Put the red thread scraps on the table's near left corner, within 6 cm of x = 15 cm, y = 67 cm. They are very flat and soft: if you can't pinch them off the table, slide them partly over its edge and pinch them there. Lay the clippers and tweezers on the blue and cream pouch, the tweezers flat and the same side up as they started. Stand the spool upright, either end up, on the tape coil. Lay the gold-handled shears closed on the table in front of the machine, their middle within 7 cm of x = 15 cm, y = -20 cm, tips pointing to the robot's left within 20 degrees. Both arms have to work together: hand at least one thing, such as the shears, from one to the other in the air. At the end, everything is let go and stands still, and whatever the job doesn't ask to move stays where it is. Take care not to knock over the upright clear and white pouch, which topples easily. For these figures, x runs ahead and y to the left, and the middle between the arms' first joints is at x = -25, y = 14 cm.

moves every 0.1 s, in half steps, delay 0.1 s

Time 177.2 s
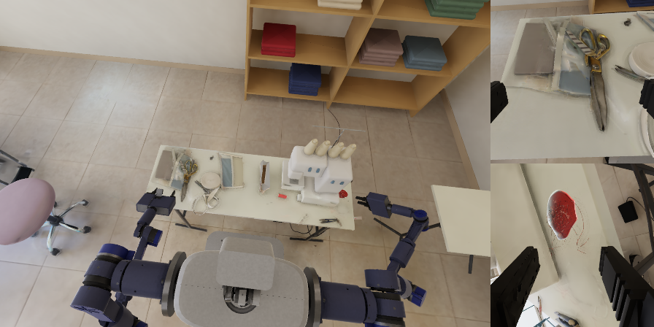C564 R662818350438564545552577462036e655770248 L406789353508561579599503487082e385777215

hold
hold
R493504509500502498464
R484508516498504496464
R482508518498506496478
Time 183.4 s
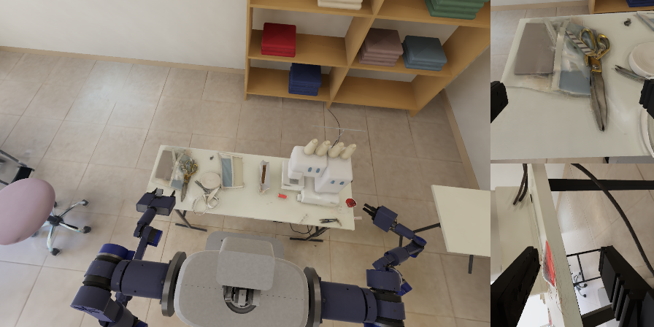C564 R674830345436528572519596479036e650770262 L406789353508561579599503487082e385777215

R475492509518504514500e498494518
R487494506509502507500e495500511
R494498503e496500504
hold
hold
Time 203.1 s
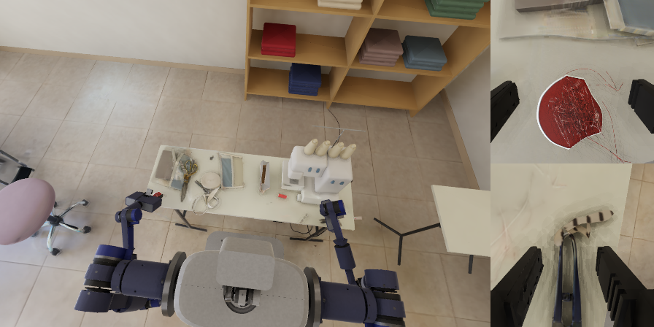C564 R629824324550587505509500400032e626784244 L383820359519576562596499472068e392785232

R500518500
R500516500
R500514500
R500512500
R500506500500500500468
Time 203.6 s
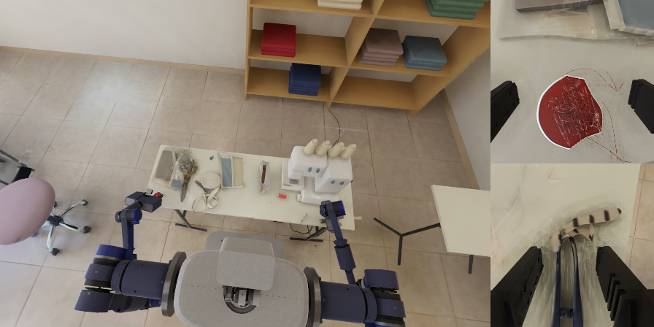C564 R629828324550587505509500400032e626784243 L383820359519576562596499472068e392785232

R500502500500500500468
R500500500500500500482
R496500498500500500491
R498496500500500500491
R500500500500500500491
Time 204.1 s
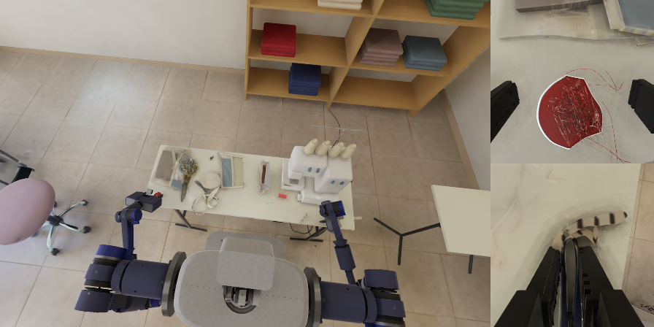C564 R629828324550586504509500400011e626784243 L383820359519576562596499472068e392785232

R500488498
R500476498
R500472500
R500472498
R500482498
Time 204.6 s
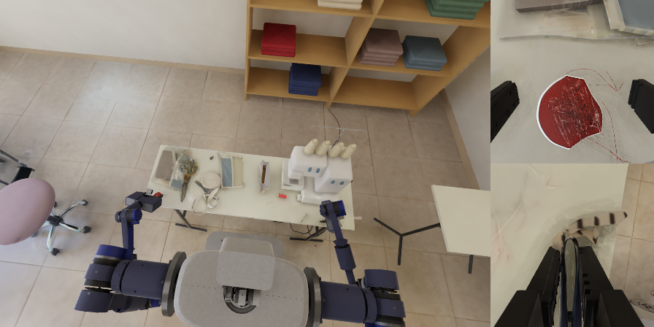C564 R629823323550586504509500400011e626784243 L383820359519576562596499472068e392785232

R500494500
hold
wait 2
R500512502
R500520502
R500520502
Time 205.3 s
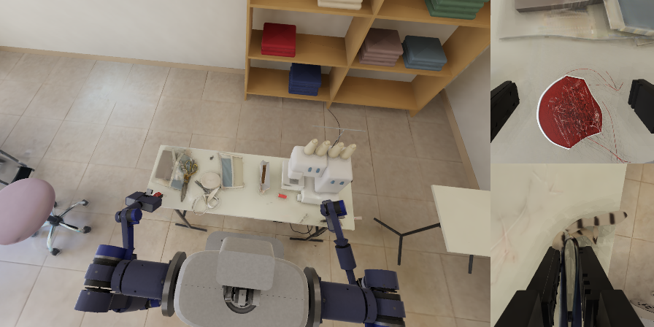C564 R629824324550586505509500400011e626784243 L383820359519576562596499472068e392785232

R500520502
R500512500
R500510500
R500512500
R500508500
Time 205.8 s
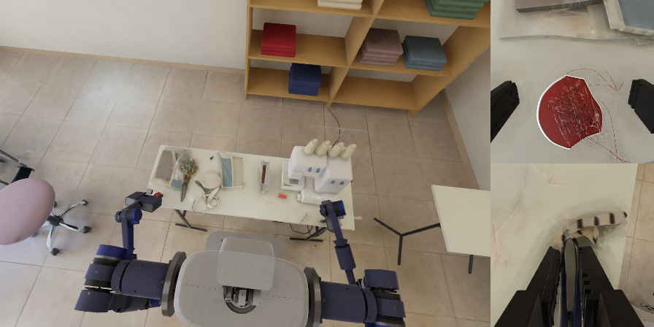C564 R629828324550586505509500400011e626784243 L383820359519576562596499473068e392785232

R500502500500500500514
R500500500500500500512
R498500500500500500505
hold
hold
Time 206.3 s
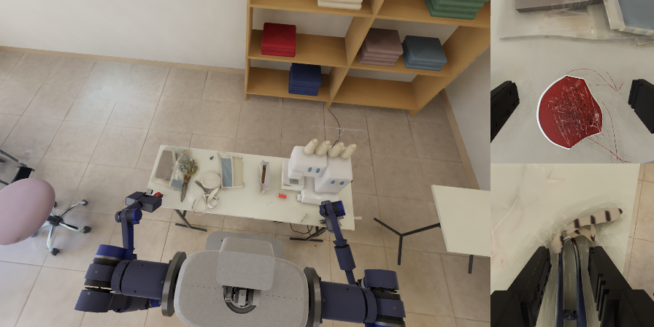C564 R629828324550586505509500400023e626784242 L383820359519576562596499473068e392785232

hold
R500502500500500500509
R500504500500500500509
R500504500500500500473
R500502500500500500469
R500500500500500500483
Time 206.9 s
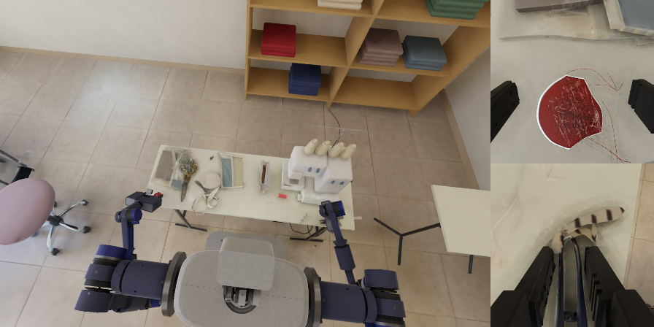C564 R629828324550586505509500400011e626784242 L383820359519576562596499473068e392785232

R500500498500500500491
R500500500500500500491
R500500500500500502491
R500488500
R500476500
R500472500
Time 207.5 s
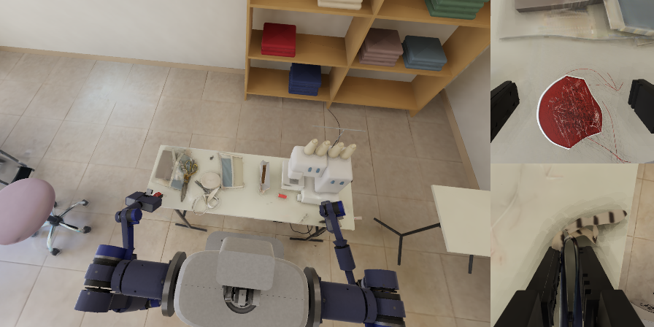C564 R629827323549587504509500400011e626784243 L383820359519576562596499473068e392785232

R500472500
R500482500
R500494502
hold
hold
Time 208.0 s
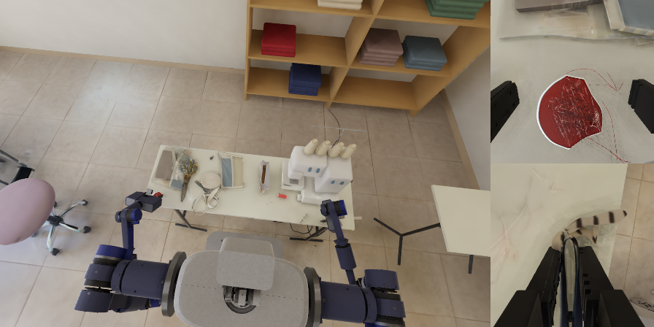C564 R628823324549587505509500400011e623784246 L383820359519576562596499473068e392785232

hold
R454500517499488508491e483502514
R329492558497458529491e437506551
R189460594499424548491e386500594
R288462561504450532491e423498563
R258422550508438531491e410484573
R151366544512400539491e369464606
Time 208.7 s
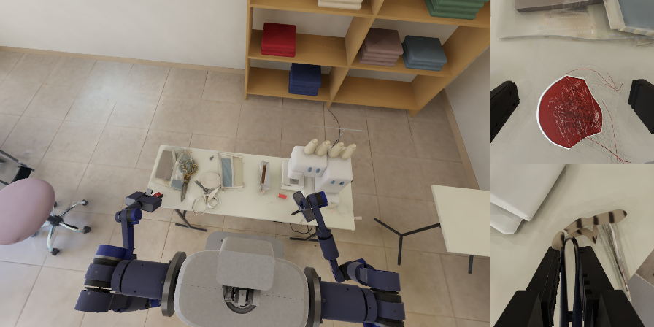C564 R571813339515597521557509418011e606782261 L383820359519576562596499473068e392785232

R279402521513440525491e417472568
R337410497512452515491e437472549
R344412488512448513491e439470547
R423450493507476507491e468484522
R490492497
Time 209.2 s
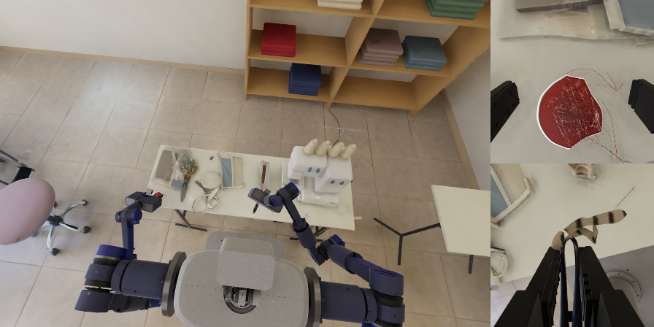C564 R522789341484594531586529458011e587776276 L383820359519576562596499473068e392785232

R500500500
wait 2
R494502505502498500491e500500500
R482506518504494500491e497496506
R464512536508486499491e492490515
R448518552512480499491e488486521
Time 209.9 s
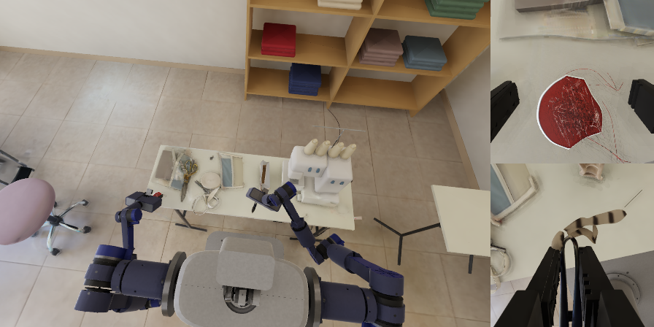C564 R519791345484593533588529463011e586774278 L383820359519576562596499473068e392785232

R437526564514476496491e485480528
R428530571515470494491e484476534
R422534575519468494491e482472536
R420538578521466494491e480470537
R424542577523464491491e478466537
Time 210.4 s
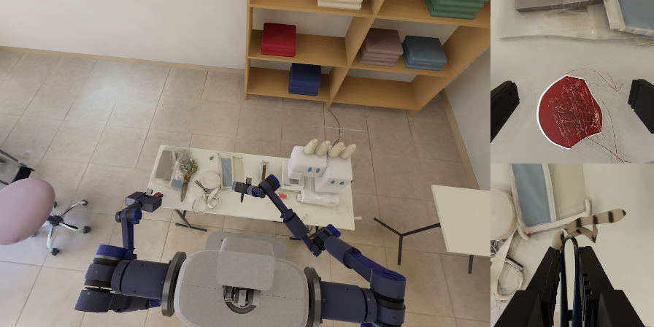C564 R499800365478588543596527495011e582768286 L383820359519576562596499473068e392785232

R430542574523464489491e478464537
R438542572523466487491e476462537
R447540568525468487491e478462535
R459538561525472487491e481466528
R468532556523474487491e483468526
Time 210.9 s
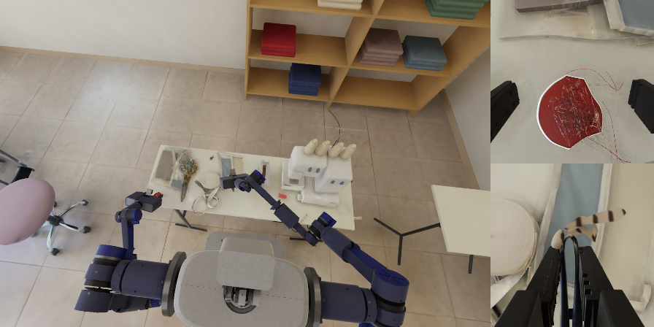C564 R483812383472579554594513531011e576759295 L383820359519576562596499473068e392785232

R477526549519478488491e484470522
R486520540515482490491e488476517
R491514527511486495491e493484511
R496508517508494497491e497492506
R499502506e498496502
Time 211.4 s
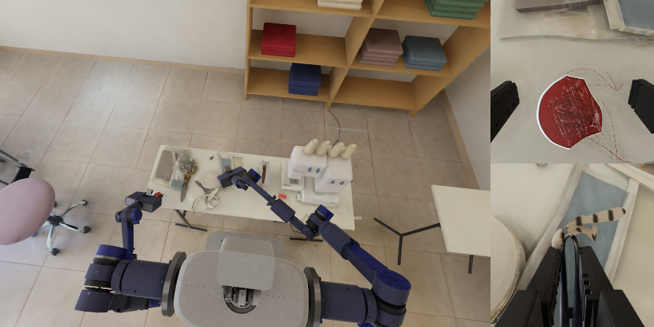C564 R479817393469574559589500546011e573753299 L383820359519576562596499473068e392785232

hold
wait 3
R498508502
R498518504
R498518504
R498516504
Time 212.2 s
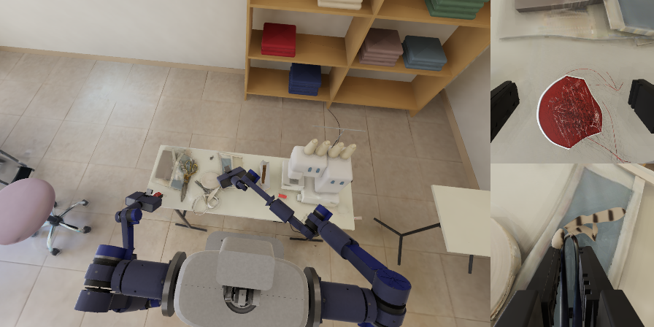C564 R479820393469574560589500546011e572753299 L383820359519576562596499473068e392785232

R498508502
R498500500498498500519
R500500500498498500519
R500500500500500500511
hold
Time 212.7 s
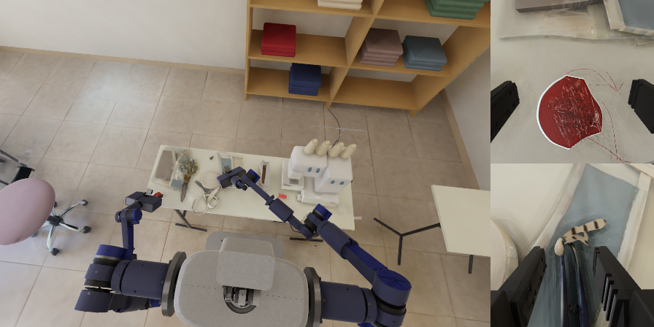C564 R479821394469574559588500547028e571752299 L383820359519576562596499473068e392785232

hold
hold
R502488498
R503478494
R503474494
R504478496
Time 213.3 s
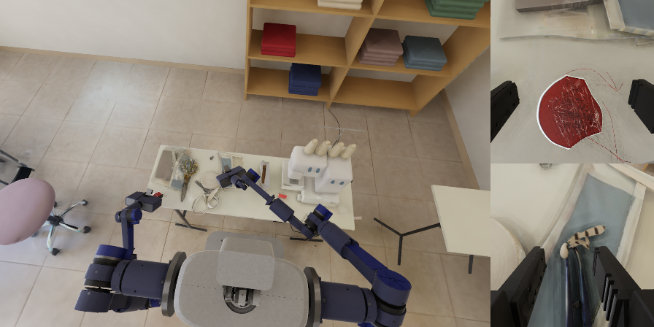C564 R479817393469574559588500547028e573753299 L383820359519576562596499473068e392785232

R504480496
R504480496
R502490498
hold
hold
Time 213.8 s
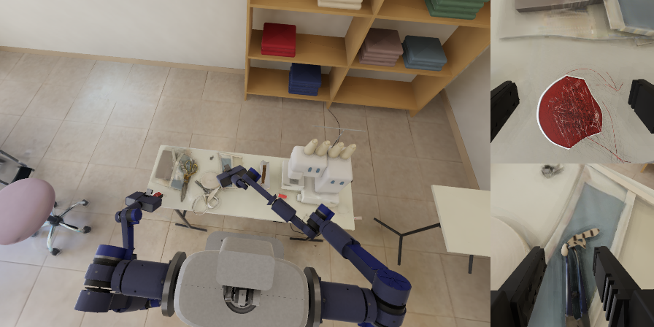C564 R479813392468574559588500547029e575753300 L383820359519576562596499473068e392785232

hold
R502496496500502500500e502500502
R508486485496506502500e512502503
R519478470490512503500e527504505
R529472452488516503500e537506506
R535468434486518504500e547508507
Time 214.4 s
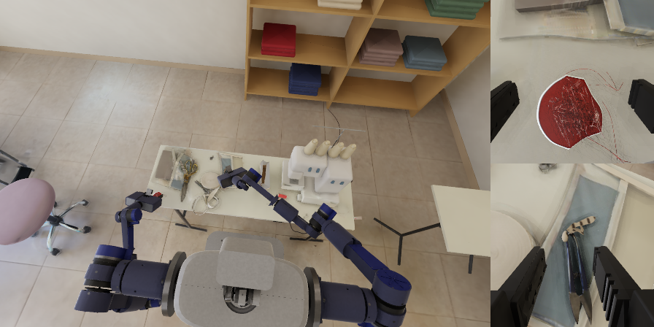C564 R483809385472577557592505538029e580754301 L383820359519576562596499473068e392785232

R545470416484518502500e553506508
R553474403484518500500e557504508
R561480396486520498500e557504506
R561484396487518495500e551502504
R560490409489514495500e547500503
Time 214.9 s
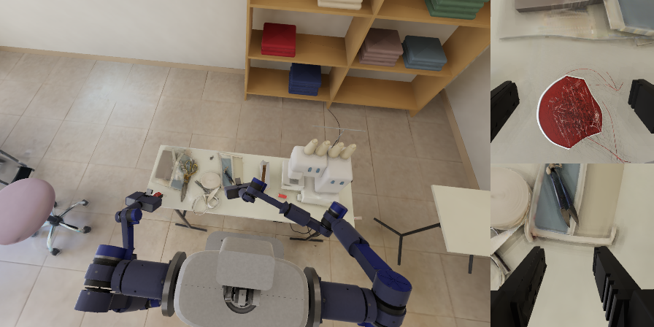C564 R497802359482585550598510519029e593755302 L383820359519576562596499473068e392785232

R550494428492510497500e536500502
R531496458496506496500e522500499
R511498487e506500501
hold
hold
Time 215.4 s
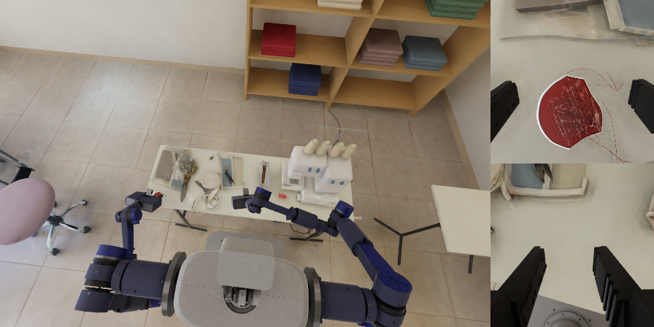C564 R504801349487587547599508513029e602757300 L383820359519576562596499473068e392785232

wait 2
R532512496498510502500e520516486
R619546486494540503500e564554444
R721582463490572499500e611586393
R794594426491590491500e640590349
R812576398498592484500e640566333
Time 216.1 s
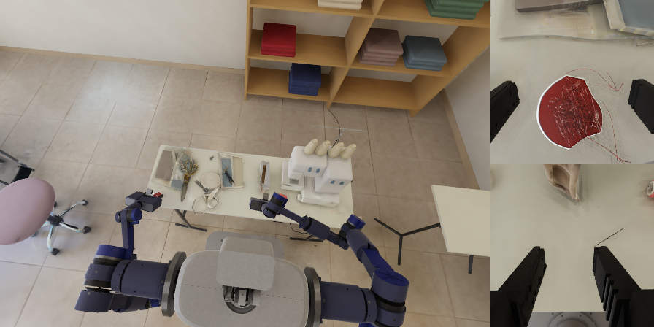C564 R547815341509589544593507465029e617767284 L383820359519576562596499473068e392785232

R773550386502578482500e621536347
R672520418502548486500e573512403
R567508466499516492500e528502463
R511502495
hold
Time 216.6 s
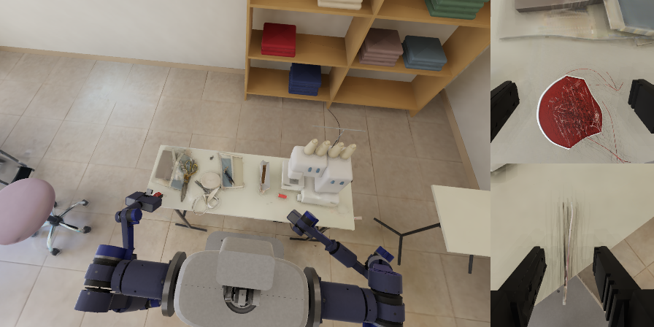C564 R586821324534587536574499432029e637775260 L383820359519576562596499473068e392785232

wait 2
R498512500502504500494
R496522500502506500494
R494522501
R496520500
R498518500
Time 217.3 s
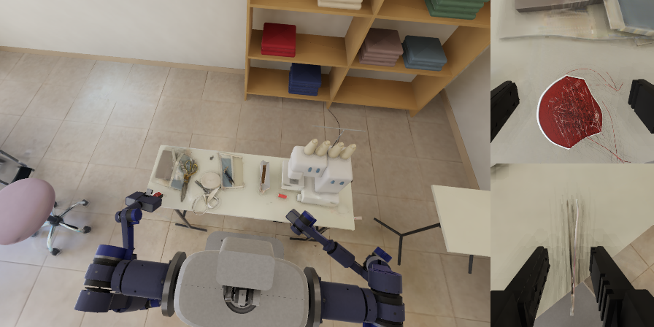C564 R585825325535586536572500430024e636776259 L383820359519576562596499473068e392785232

R500516500
R500514498
R500512498
R500506500500502502476
R500500500500502502476
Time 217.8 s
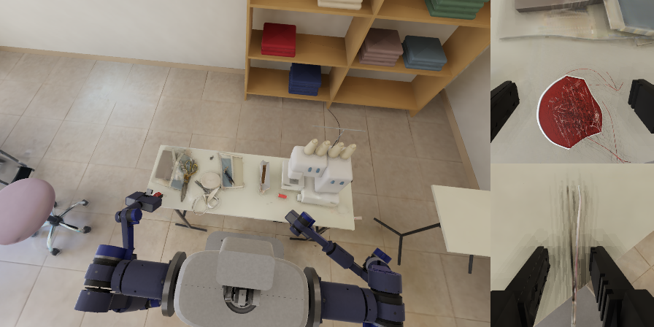C564 R585828325535586537571501430011e636776258 L383820359519576562596499473068e392785232

R500500500500500500490
hold
hold
hold
R500488500
R500476498
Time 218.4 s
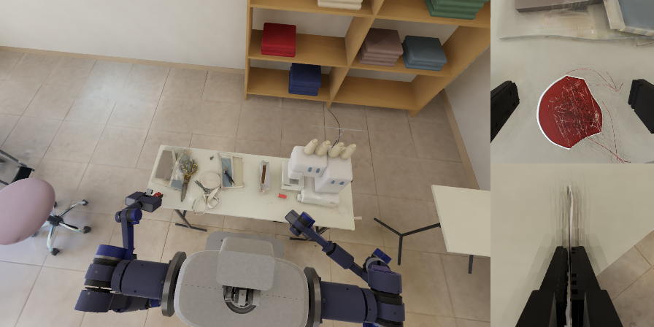C564 R585828325535586536571500430002e636776258 L383820359519576562596499473068e392785232

R500472498
R500474498
R500484498
R500494500
hold
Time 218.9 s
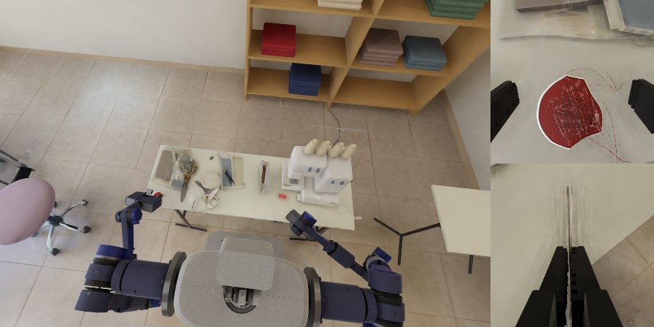C564 R585823324535586536571501430002e634776261 L383820359519576562596499473068e392785232

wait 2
R479500506498496502499e489500513
R424502525493484507499e463498547
R358498546487468512499e429490585
R307482558486456516499e401476616
R279460557487448514499e382454632
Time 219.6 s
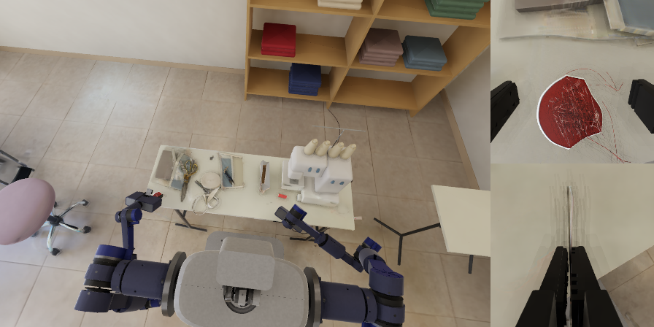C564 R558822332520592534585501447002e621771275 L383820359519576562596499473068e392785232

R276444546491444509499e372430633
R292434530494444503499e375414619
R327432518496452498499e384410596
R370442511500464498499e409420567
R426464504502478498499e446448538
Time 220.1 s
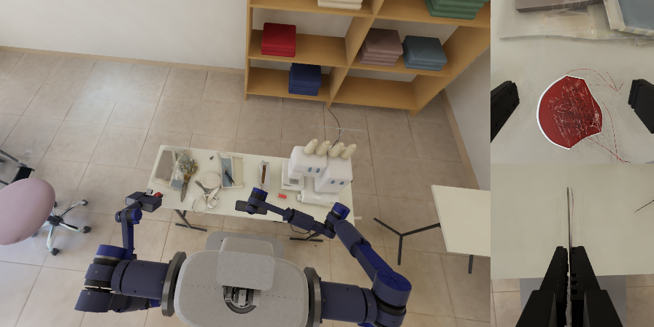C564 R507807339502594534600501491002e594755302 L383820359519576562596499473068e392785232

R472484501500492498499e477480513
R494498501
R498500500
hold
hold
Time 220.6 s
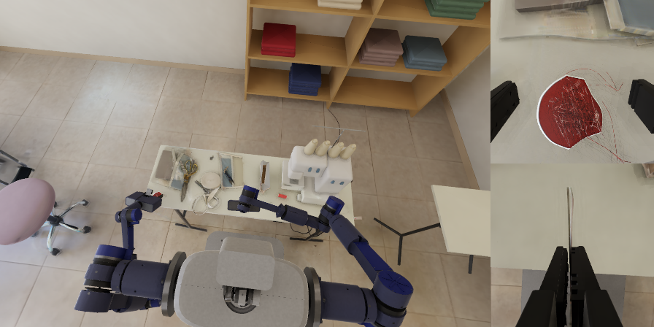C564 R504805340502594534600500494002e587750305 L383820359519576562596499473068e392785232

R493500513502498502499e498502498
R473506549505496506499e485502496
R456514594509494509499e471502493
R452520624513492509499e459502491
R459528638515490504499e450500488
R471540630516486500499e446498486
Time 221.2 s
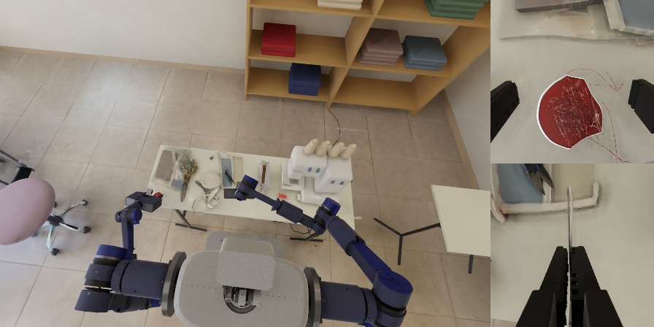C564 R495810366495590542600505503002e581750304 L383820359519576562596499473068e392785232

R482548611514484498499e450498486
R494550585511484495499e456498487
R496546557507488493499e465496490
R497530527504492496499e477496495
R497510508e496500496
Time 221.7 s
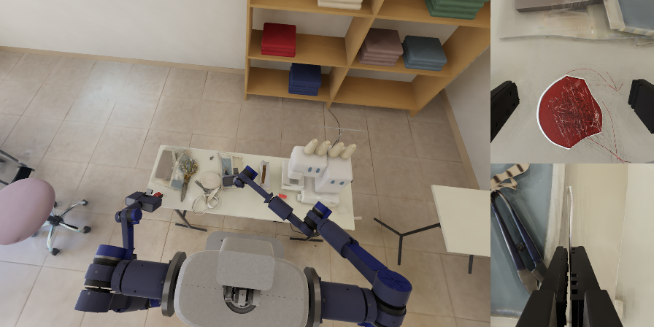C564 R493822387492587550599499516002e570750301 L383820359519576562596499473068e392785232

hold
hold
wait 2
R506508501500506500499
R510516503500512502499
R510516503500514502499
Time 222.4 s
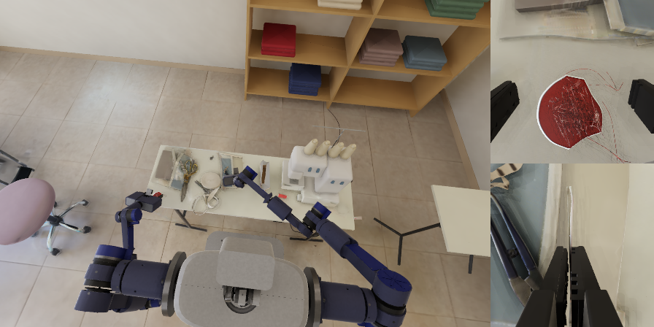C564 R494824387494586550599500512002e569749300 L383820359519576562596499473068e392785232

R510514501500512500499
R504510502500506500499
R500504502500502500515
R500500500500502500515
R500500500500500500508
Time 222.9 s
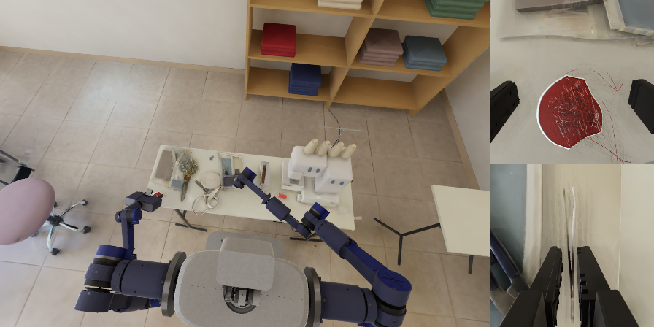C564 R495826388497586550600500506016e568749300 L383820359519576562596499473068e392785232

hold
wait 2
R502488496
R501476494
R501474494
R501480494
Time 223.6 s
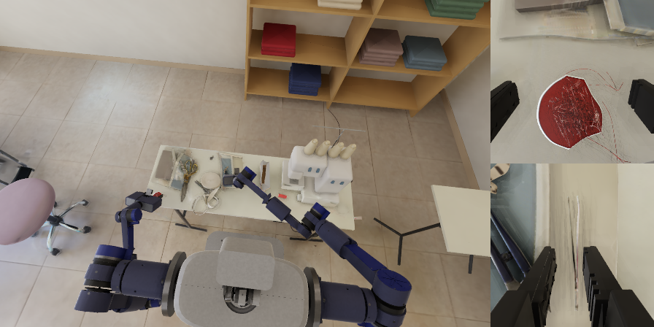C564 R495821387496586551600500506016e568750300 L383820359519576562596499473068e392785232

R499482494500500500524
R499480494500500500524
R500488498500500500511
R500498500
hold
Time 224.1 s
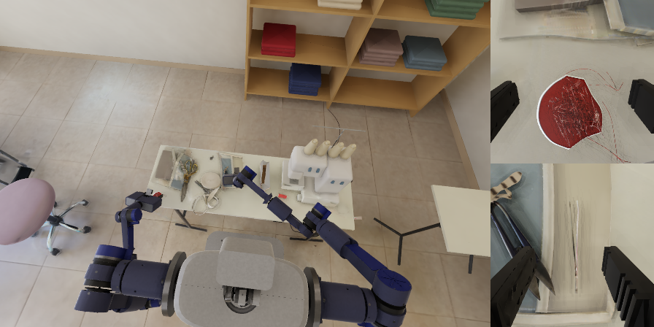C564 R494818386496586551600500507040e570751300 L383820359519576562596499473068e392785232

hold
R500500486498502500500e504504498
R500496450496506498500e513514492
R497494404494508499500e522526485
R501498367494508497500e532536478
R509500354493508495500e532536476
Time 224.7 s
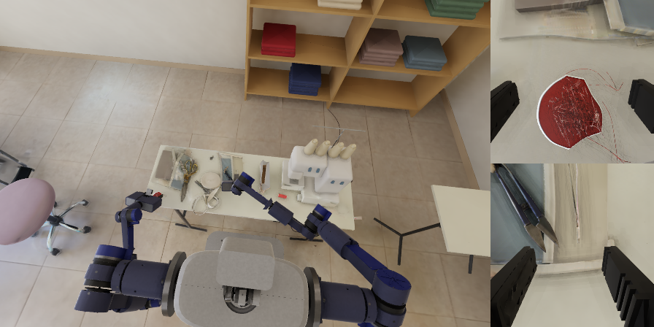C564 R495817367501588547600499500040e574754298 L383820359519576562596499473068e392785232

R513500368493506495500e528530479
R512502412494504497500e519518486
R506502467e509508495
R502500496
hold
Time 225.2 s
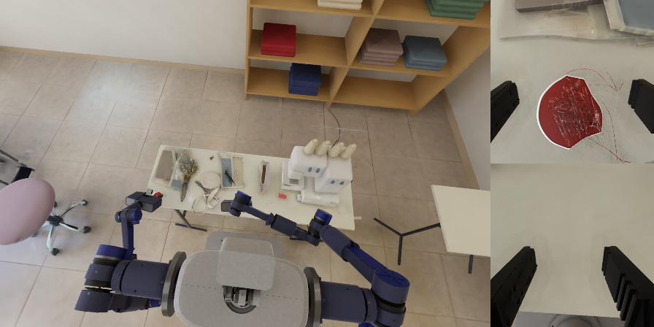C564 R497817347504590543600497497040e580760294 L383820359519576562596499473068e392785232

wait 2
R520502500e518506498
R578510497500508498500e562522495
R642516490497516494500e607534486
R683514481497518492500e638536476
R690506472499518492500e645526467
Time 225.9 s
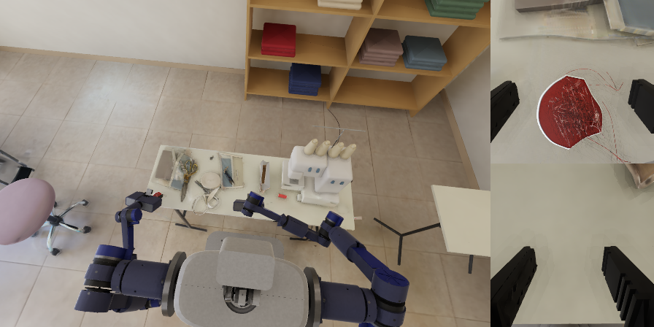C564 R523819345511590542599494488040e596764292 L383820359519576562596499473068e392785232

R665498467499516492500e625516468
R608496476499510494500e580506477
R543500491e531502490
R506500499
hold
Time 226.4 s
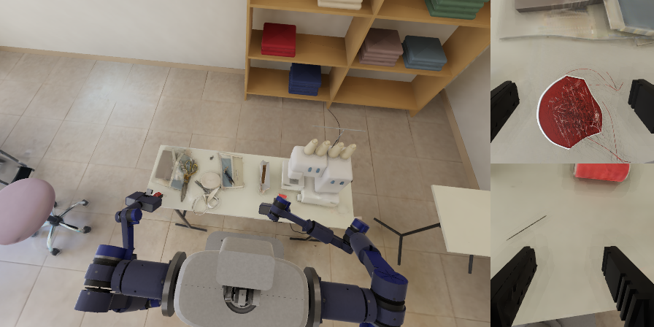C564 R547818340518590541597490480040e618767287 L383820359519576562596499473068e392785232

hold
hold
R512504513510500499500e512496501
R536508548532500496500e545484505
R557508578552496498500e577470507
R563502579558488499500e593460505
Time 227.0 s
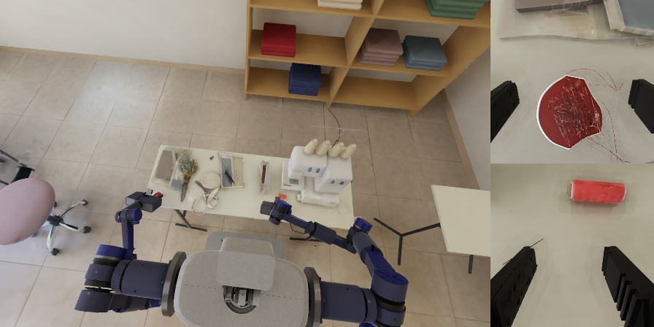C564 R553820350517579560598495478040e624765287 L383820359519576562596499473068e392785232

R553498558548482501500e585460502
R532496531530484501500e556470500
R513498509512494501500e522488499
hold
hold
